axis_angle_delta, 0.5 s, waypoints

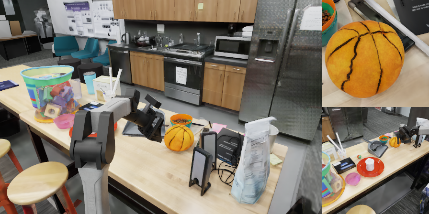R 438 66 107, 63 -44 -64, -57 -82 1, 74. Camera -201 -324 612, 79 44 -44, 47 -88 -3

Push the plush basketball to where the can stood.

position: -0.4 0.1 1.1; rotation: -0.13 -0.93 -0.34 1.5; gripper: 7.4
